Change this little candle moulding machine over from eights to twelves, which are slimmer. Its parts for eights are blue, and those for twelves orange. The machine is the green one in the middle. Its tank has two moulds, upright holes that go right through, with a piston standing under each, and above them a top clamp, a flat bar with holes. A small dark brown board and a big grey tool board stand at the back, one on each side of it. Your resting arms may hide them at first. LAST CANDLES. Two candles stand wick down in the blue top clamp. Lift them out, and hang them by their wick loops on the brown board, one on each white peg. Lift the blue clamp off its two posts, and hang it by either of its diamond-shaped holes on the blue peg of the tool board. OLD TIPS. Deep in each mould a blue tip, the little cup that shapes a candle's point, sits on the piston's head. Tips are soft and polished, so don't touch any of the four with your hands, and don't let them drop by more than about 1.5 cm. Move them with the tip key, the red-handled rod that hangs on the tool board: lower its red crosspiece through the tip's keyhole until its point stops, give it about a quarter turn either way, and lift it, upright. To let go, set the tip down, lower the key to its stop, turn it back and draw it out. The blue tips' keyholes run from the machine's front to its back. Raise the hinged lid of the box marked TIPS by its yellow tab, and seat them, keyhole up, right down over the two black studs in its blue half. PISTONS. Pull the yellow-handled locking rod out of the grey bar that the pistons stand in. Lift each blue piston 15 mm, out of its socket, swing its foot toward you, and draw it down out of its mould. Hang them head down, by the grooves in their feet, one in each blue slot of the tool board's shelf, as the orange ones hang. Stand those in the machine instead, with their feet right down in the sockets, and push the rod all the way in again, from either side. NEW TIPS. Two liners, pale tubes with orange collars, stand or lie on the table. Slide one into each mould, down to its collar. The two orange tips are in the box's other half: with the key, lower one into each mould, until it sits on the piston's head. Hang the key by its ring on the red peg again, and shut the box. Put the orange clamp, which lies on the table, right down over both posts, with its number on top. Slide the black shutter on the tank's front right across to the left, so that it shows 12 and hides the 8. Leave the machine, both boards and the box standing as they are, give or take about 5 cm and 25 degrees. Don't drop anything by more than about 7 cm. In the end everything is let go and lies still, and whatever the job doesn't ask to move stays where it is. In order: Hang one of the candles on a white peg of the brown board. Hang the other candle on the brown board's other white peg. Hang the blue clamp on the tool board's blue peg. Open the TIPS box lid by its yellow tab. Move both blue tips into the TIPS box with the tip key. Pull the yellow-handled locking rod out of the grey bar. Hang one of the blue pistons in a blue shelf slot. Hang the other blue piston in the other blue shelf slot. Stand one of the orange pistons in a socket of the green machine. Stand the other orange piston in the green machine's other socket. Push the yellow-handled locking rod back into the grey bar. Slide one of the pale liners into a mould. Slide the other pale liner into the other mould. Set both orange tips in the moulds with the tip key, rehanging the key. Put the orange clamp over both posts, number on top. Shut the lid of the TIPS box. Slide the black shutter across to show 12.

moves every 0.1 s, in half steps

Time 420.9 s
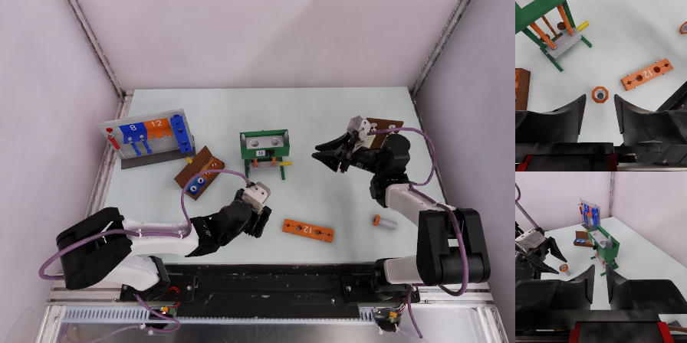C559 R538681378409500541541500591022 L501719350554550568578500438057

L514504510
L511500506500506500500
L510496502500506498500
L508496501500506500500
L506498499500506500500
